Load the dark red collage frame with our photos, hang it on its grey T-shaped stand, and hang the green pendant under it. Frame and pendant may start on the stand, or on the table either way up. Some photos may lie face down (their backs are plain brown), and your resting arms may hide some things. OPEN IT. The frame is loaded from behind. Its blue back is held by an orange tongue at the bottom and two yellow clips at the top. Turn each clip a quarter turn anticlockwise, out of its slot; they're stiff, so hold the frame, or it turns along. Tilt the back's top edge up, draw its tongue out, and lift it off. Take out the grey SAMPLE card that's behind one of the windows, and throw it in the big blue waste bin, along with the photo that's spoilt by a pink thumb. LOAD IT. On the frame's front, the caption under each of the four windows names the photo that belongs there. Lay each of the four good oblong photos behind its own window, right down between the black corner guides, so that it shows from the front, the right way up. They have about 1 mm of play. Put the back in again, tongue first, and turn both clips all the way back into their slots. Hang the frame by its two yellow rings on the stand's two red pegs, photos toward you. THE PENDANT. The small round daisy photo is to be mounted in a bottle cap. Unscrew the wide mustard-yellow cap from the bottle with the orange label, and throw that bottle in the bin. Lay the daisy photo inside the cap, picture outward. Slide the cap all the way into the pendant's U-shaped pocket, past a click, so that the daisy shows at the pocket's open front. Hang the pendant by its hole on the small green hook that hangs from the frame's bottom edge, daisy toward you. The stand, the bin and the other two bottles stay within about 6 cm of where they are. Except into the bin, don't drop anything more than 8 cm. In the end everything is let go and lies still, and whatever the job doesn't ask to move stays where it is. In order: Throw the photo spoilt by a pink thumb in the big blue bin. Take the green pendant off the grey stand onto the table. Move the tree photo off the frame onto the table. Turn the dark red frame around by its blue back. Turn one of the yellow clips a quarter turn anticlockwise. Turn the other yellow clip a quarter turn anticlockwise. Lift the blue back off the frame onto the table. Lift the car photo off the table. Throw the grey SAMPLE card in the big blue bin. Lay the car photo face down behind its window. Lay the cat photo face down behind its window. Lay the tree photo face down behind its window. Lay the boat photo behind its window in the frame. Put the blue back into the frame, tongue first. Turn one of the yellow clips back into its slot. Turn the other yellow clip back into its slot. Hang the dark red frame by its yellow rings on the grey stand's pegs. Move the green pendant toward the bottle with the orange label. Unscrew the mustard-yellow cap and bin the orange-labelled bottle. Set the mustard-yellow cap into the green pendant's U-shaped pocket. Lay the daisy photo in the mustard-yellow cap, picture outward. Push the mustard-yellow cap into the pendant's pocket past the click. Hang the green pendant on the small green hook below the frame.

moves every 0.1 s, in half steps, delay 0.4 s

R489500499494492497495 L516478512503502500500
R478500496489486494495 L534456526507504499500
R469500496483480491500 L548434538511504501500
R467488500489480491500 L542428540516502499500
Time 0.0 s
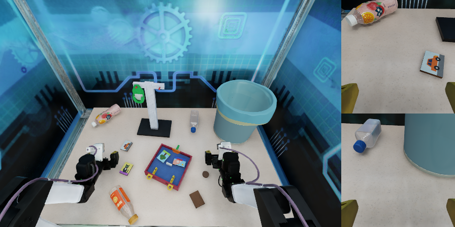C547 R560682357506542590600492497093 L417685357498541591600499503094

R463474507492476491500 L538420539516498499494
R459472505492474491500 L535424539514496498494
R456474505489472491500 L543414542514498498500
R460476504492476491500 L534422534514498498500
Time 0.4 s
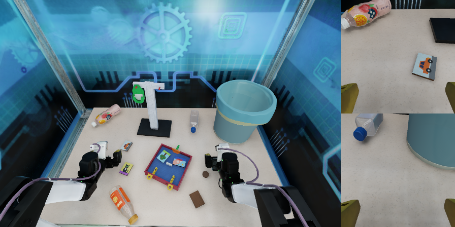C547 R559686355504550587599489502088 L422682360501541591600500499094

R462478502489474491492 L532422533514496498500
R459480499489474491492 L536422534514496498500
R455476501488470489495 L546412542516498497500
R460474501490474492500 L536422534514498495500
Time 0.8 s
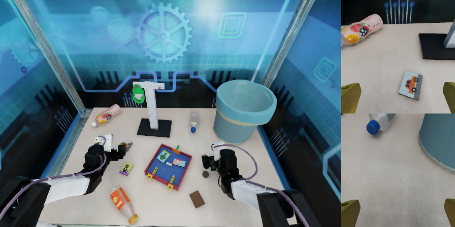C547 R554685355497556583598485514088 L430672366504535594600500496089

R462474499490474492495 L535430533511498498494
R460476498489474491500 L538436533510498499494
R456476496486472491500 L547428541510498499500
R460476498490476492500 L539442535510498499500
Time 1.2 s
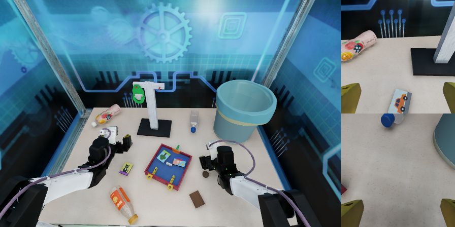C547 R549686354491563577595482526080 L437661372506528596600500494088

R463482495488476492500 L536448534508498500500
R462488491485474492500 L538452533507498502500
R458488492483470491500 L547438541508500500500
R462492494486474494500 L541444533508500500500
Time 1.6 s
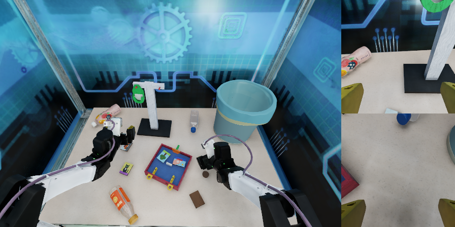C547 R545684354486568572591481536076 L444651377508522597600499492083

R462500491482474492492 L541442533508500503500
R461506487478474490492 L541446536508498503500
R455502489478472490495 L550438541510500505500
R464498490482476492500 L539450532507500505500
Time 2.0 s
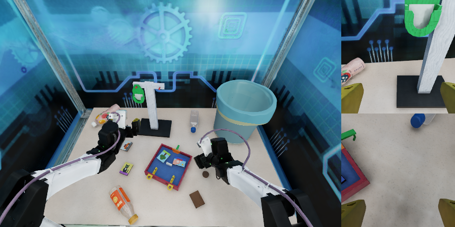C547 R541682354482572567587479545076 L450644381509518598600499491083

R460502485478470490495 L523470520504498504500
R451504482472466487500 L508490509
R440504481467458484500 L504500507500496506500
R435502475465456483500 L505498506
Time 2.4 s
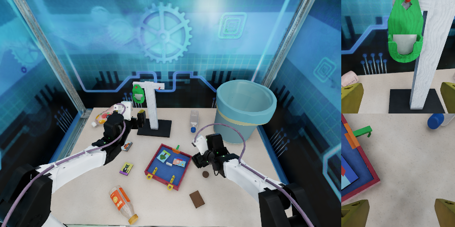C547 R536682353479579558580480557068 L458634387512512599599498488083

R439506469463454483500 L505494506
R444510462460456480500 L505494506
R464512463468466486500 L504494504
R469510460468470486500 L503494503
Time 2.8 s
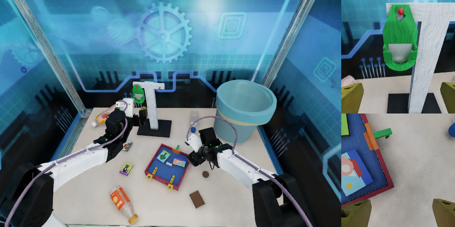C547 R529682354476585547570481569064 L458634388511512599599499489083

R474508462470472487500 L500494503
R468504470471472489500 L499498501
R473504470476476492500 L500500500
R480506466476480492500
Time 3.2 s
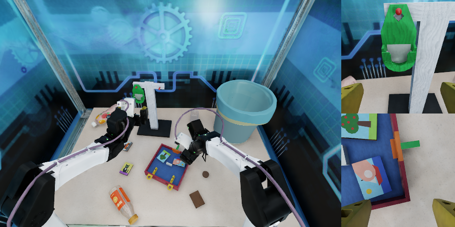C547 R521682353477592532555485582064 L459633388510512599599501490083

R483506469478482493500
R480504472478482493500
R477504472478480493500
R479502471478480493500
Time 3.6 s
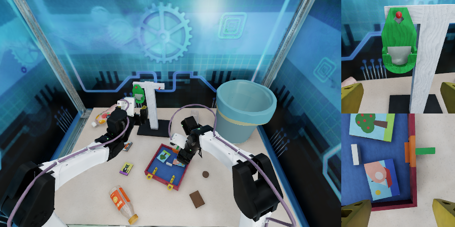C547 R517682352479595521544490589064 L459633388510512599600501490083

R480504469478482493500
R487504471480486496500
R493504471482490498500
R497504473485494498500
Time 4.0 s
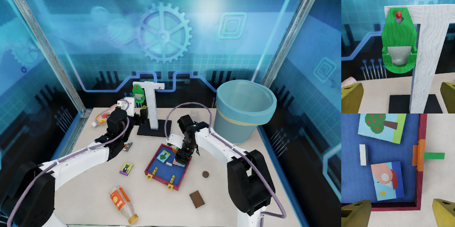C547 R514682352481597516539493592064 L459633388510512599600501490083

R496502477486494499500
R495502480489496499500
R495502480489496499500
R497502481490496501500
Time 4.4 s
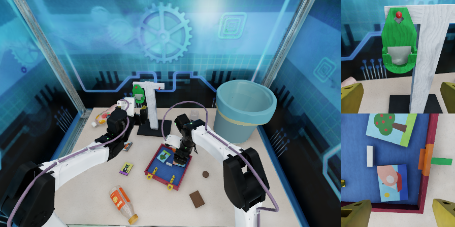C547 R513683351482598511534495594064 L459633388510512599600501490083

R497502484492496500500
R498500491
R499500496
hold
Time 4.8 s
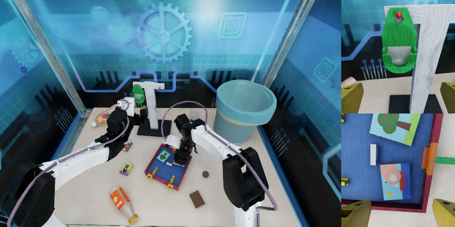C547 R512683349482598508533499594064 L459633388510512599600501490083

hold
hold
hold
R498516504504500502500 L502500517500500500494
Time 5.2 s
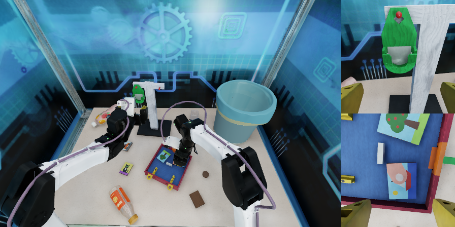C547 R512683348482598505532501595064 L459633388510512599600501490083

R495530507504498502500 L502500536500500500494
R492546510506496503500 L504498553501498499492
R491552514508496503500 L501488558503498497495
R491544514508496503500 L498482542
R492540512506498503500 L491482538
R492536512 L491484535
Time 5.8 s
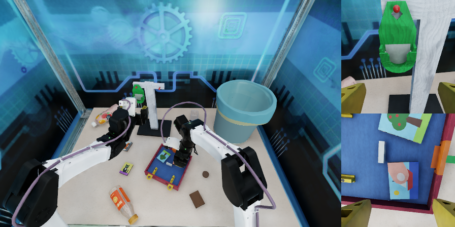C547 R512685348482598504531501595064 L461635392510513599600502490076

R495532510 L494486529
R498534504501500501500 L494492527
R498532504500500500500 L496492522
R498532504 L497490524
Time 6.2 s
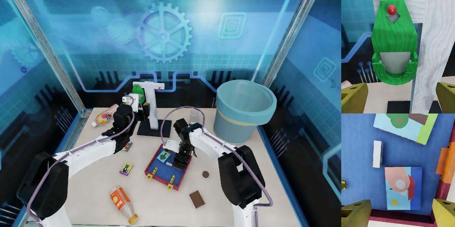C547 R512690348482598505530501595064 L461634397508512599600501491073

R500528503 L496490520
R500520503 L495490521
R500516503 L495490524
R498514504 L494490527
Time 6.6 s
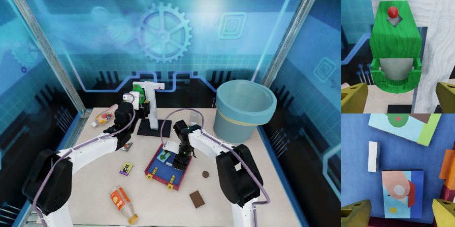C547 R512693348482598504530502595064 L461634400508512599600501492073

R500514503 L495490521
R499512501 L495492515
R500508503 L495490510
R500504503 L495488510
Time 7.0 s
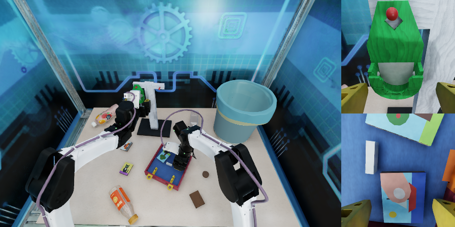C547 R512694348482598504530502595064 L461634402508512599600501492073

L495490510
L495488510
L495490507
L498496504
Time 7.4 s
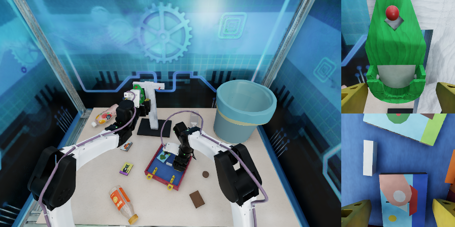C547 R512696348482598505530501595064 L461635403508512599600501492073

hold
hold
hold
hold
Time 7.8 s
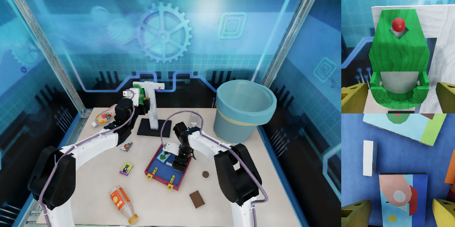C547 R512696348482598505530501595063 L461633404508511599600500492073

hold
hold
R500502500500500500460 L500498500501500499460
R500502500500500500460 L500498500501500499460
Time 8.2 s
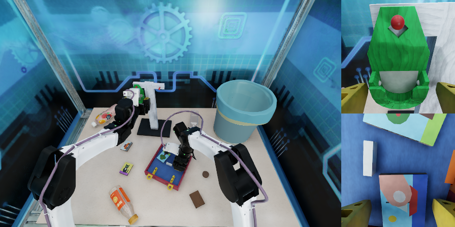C547 R512696348482598505530501595063 L461634404509512599600501491073

R501500499499500499460 L500498500501500499460
R501498499499500499460 L500498500503500500460
R501498499499500499460 L500498500503500500460
hold
hold
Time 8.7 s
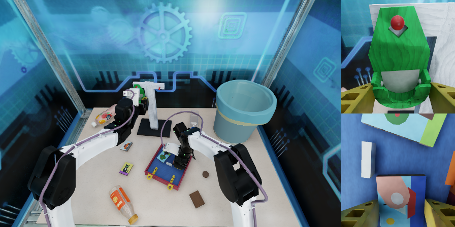C547 R511696349481598505530500595045 L461634405509512599600501491056

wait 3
R498490504503500500490 L499498499
R497480506504500502490 L497496494
R497466506506500503490 L498496491
R498452507507500502490 L498498489
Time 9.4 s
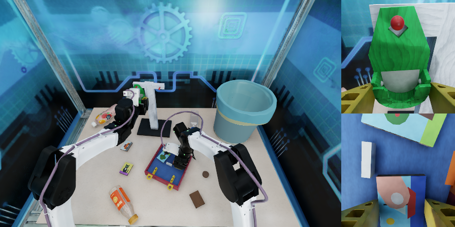C547 R511696349481598505530500595045 L461634405509511599600500491056

R501426507508500503490 L498498486499500501490
R504402504508502503490 L499494484
R528392504512506511490 L498492486
R552386504518512516490 L498492486
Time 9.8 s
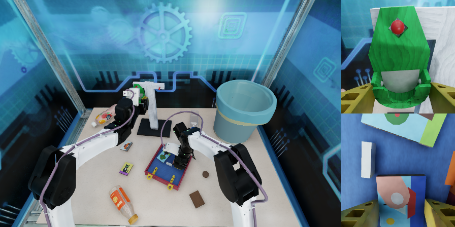C547 R511696349481598506530500595045 L461633405509511599600500491056

R571382504522514521490 L496492487
R562408500518512516490 L498492486
R557420500518512516490 L496492487
R552426498517510519490 L496492487
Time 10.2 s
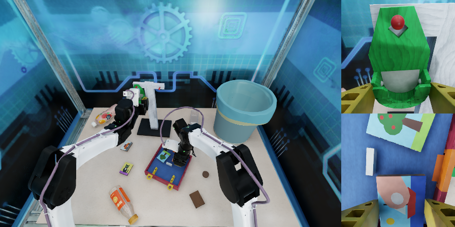C547 R511689350480598508530499595045 L461634405509511599600500491056

R561418499520512522490 L495492488
R551420505522512521490 L495492491
R548412511526512520490 L495494494
R542410513527510521490 L497494497
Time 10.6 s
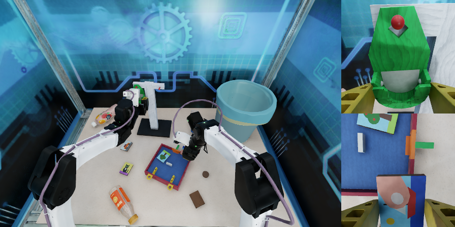C547 R522679352474595516538494592045 L461634404509510599600500491056

R549402515530512521490 L499496499
R542412513527510518490 L497496500
R537406515530510519490 L497496500
R535402517530510519490 L499496501
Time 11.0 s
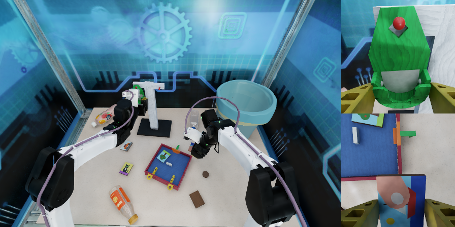C547 R530671353469592523545493589045 L461633403509511599600501490056

R546390524534512520490
R537398523533510516490
R533384527536510516490 L499496501
R531374528539510516490
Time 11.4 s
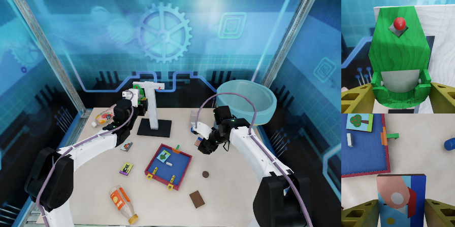C547 R538663355464588532553490585045 L460633403509512599600501490056

R541362533540514518490
R534378523537512515490
R531378523535512515490
R531376523533514516490
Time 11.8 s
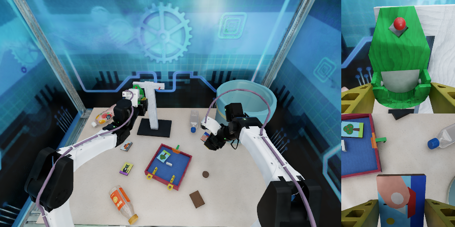C547 R544657358462584539558489581045 L460633403509512599600501490056

R541364530536518519490
R533386522530516516490
R530396521525516515490
R531394526525518515490
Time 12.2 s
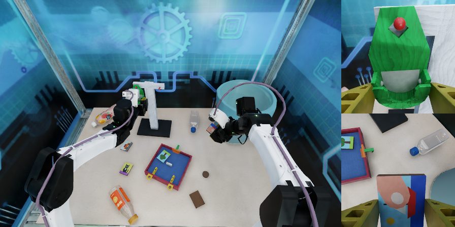C547 R550647362461578550563483576045 L460633403509512599600501490056

R542380535527522518490
R535410527520518517490
R538428533515520516490
R542432540513520518490
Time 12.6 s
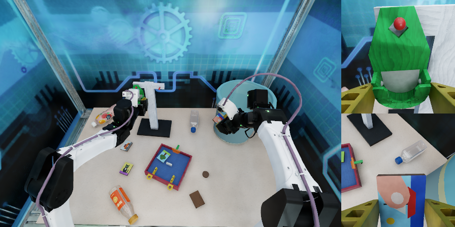C547 R556633368462569562570479568045 L460633403509512599600501490056

R551420551515524519490
R544430533512522516490
R545442535511522515490
R547454541509524513490
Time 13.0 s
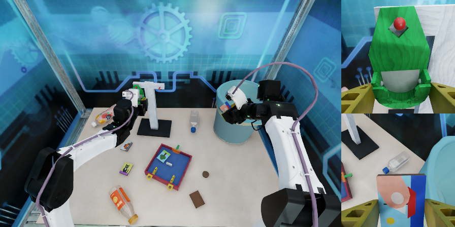C547 R561624373464563569577478560045 L460633403509512599600501490056

R558458555511528512490
R553464544509526510490
R550468538510526505490
R549464534513524502490
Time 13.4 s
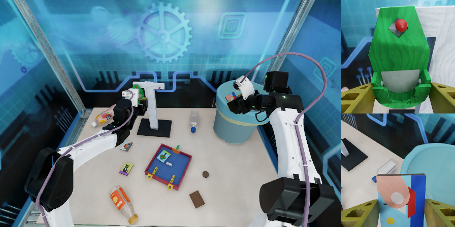C547 R568618381467558574583480552045 L460633403509511599600501491056

R549460534516524499490
R548462532516522499490
R545460529517520498490
R541454528520518498490
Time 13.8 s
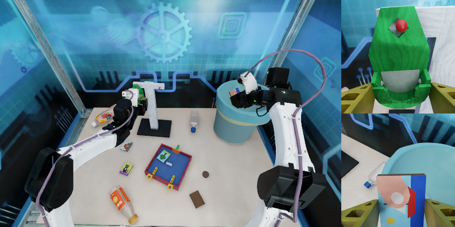C547 R573619389472558577589485544045 L460633403509511599600501491056

R538452525520518498490
R538450525520516498490
R537450526520516498490
R537450526519516497490
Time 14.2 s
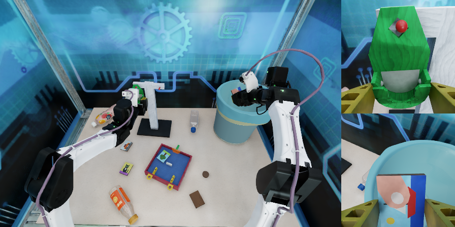C547 R577621392476559577591485540045 L460633403509511599600501491056

R534452520519514497490
R529452514519512497490
R526454508517512498490
R525452507517510498490
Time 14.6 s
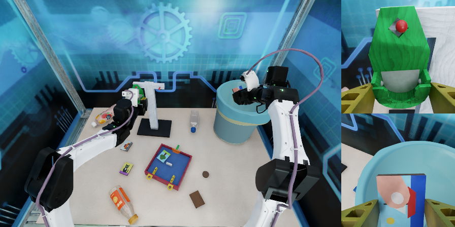C547 R579621394478558579592485536045 L460633403509511599600501491056

R525452507517510498490
R525454507517510498490
R521456505516510497490
R512460505514506498490
R504466499511502498490
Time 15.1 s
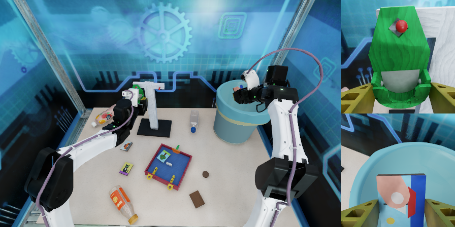C547 R580621396480557580593485534045 L460633403509511599600501491056

R499472496507500499490
R499478493
R498482491
R498488491
